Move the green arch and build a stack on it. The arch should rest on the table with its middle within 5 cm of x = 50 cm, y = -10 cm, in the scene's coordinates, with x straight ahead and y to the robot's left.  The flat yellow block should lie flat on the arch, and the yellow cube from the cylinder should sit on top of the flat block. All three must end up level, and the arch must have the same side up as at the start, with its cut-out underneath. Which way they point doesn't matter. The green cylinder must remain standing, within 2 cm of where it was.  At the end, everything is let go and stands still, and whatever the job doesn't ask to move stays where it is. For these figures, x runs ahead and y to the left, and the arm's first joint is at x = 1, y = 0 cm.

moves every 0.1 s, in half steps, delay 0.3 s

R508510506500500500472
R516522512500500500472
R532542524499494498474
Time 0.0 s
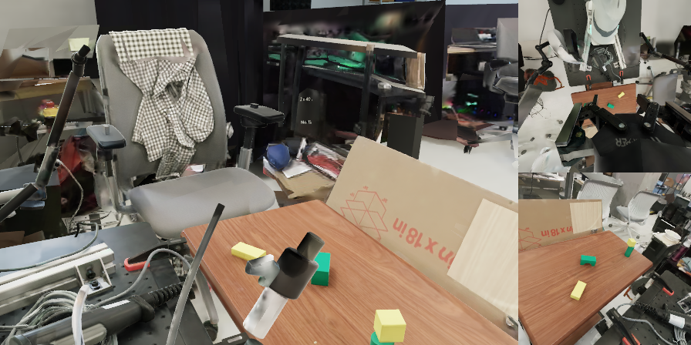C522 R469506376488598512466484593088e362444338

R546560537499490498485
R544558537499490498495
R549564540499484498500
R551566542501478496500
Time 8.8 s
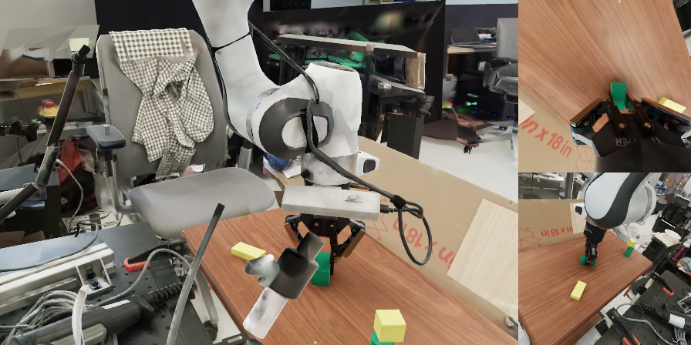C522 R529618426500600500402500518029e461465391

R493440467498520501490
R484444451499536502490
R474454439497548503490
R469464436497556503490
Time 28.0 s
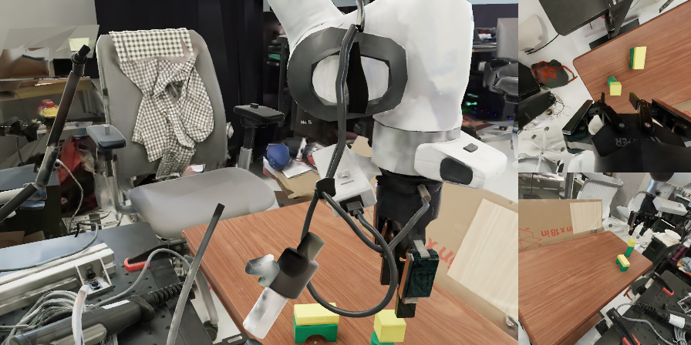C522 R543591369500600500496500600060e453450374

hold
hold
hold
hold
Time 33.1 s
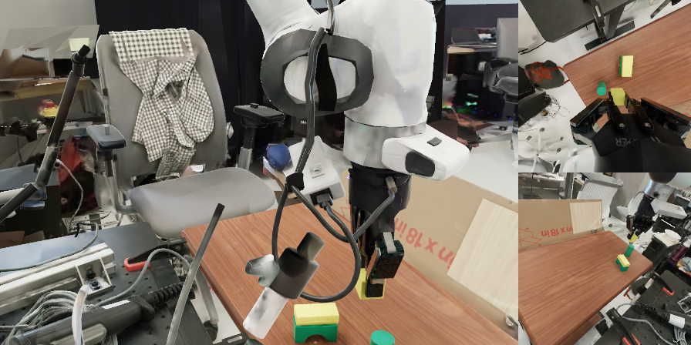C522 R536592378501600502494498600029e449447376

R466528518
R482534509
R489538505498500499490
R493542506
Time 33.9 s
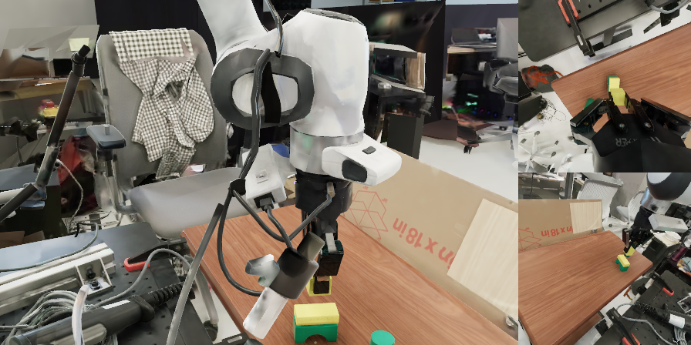C522 R522599387500600501492499600029e446446379

R510528497
R510530499
R510532499
R511528501
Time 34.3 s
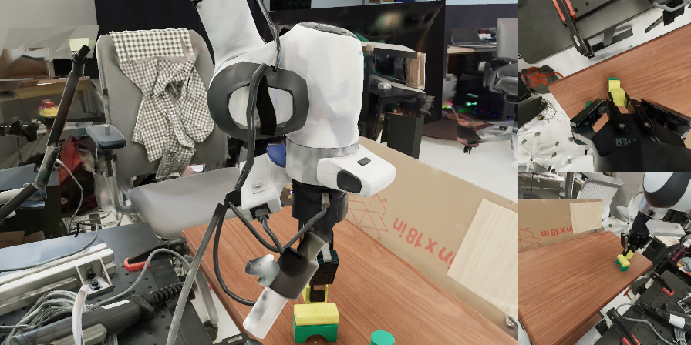C522 R521602387500600500492500600029e448448380

R513522501
R515516500
R515514500
R515512500
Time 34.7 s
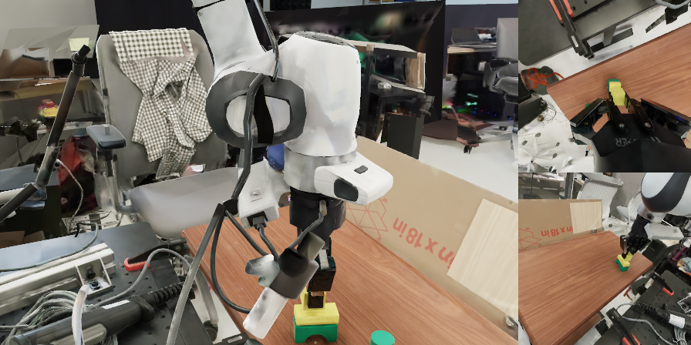C522 R520605387500600500493500600029e450449380

R515512500
R511510501
R506506500
hold
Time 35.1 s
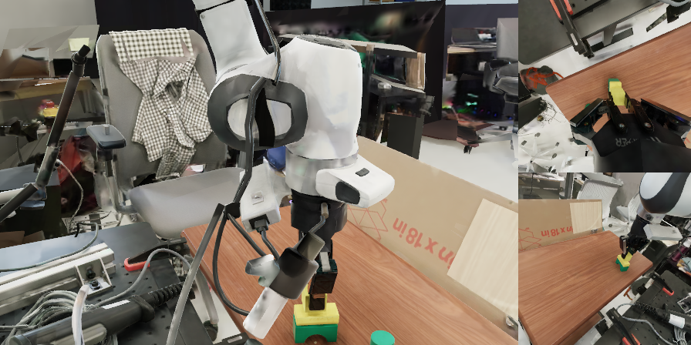C522 R521605387500600500493500600029e450450380

hold
R498496501
R496498501
R496498501
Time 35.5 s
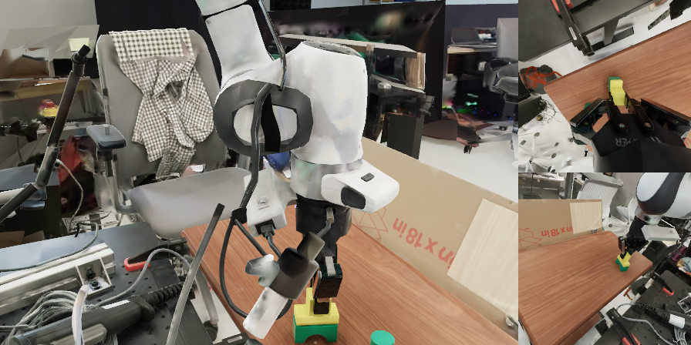C522 R523607387500600500492500600029e452451381

R496498501
R498498499
R498498499
R498498499
R498498499
R498498499500500500540
R498500499500500500540
R498500499500500500540
R498500499500500500540
R498488499500500500538
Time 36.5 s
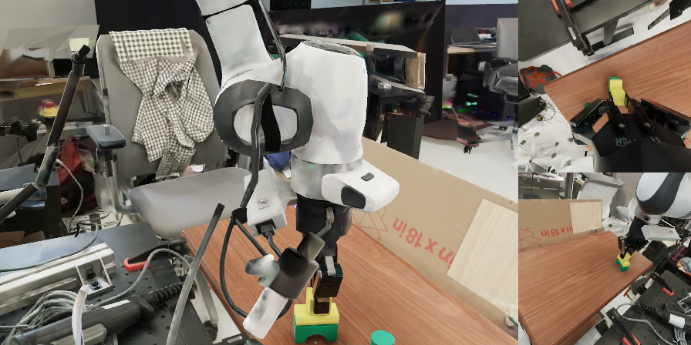C522 R523607387500600500492500600037e452451381

R498476499500500500528
R496446499500500500518
R496420499498500501509
R491392498
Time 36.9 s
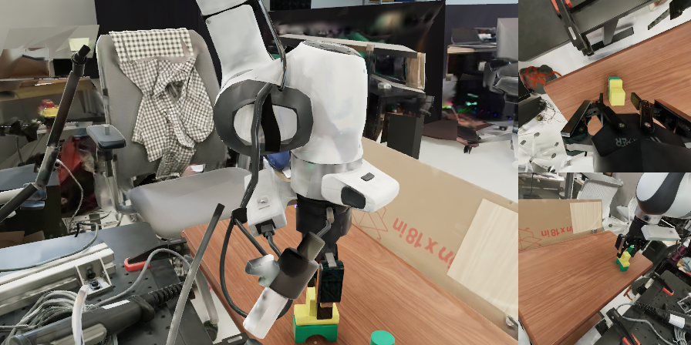C522 R523606387500600500492500600071e451450381

R486374502
R482380503
R478392502
R477430498
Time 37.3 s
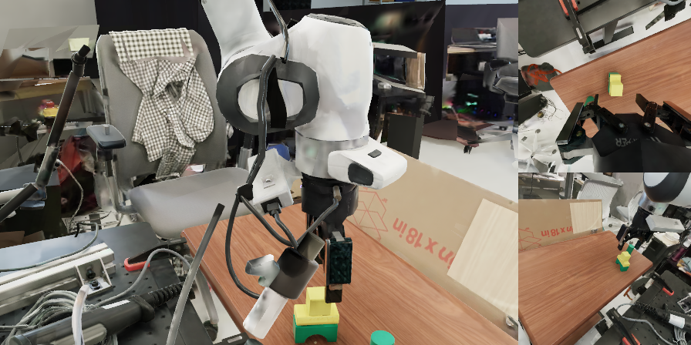C522 R525595387502600500491500600085e445445378

R478462496
R482486495497502503500
R484498496495502504500
R488500495495502504500
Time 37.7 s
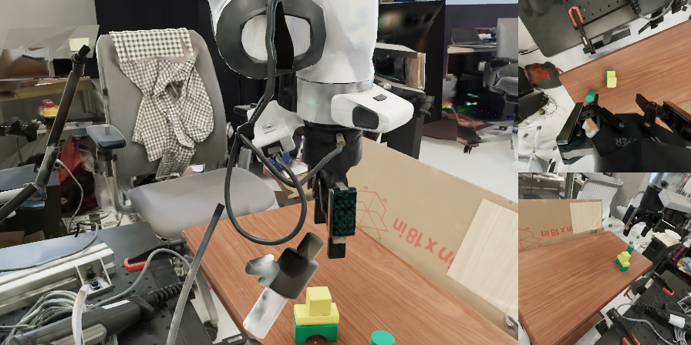C522 R524582388502600502491498600085e437439373

R493498498
R498496499
hold
hold
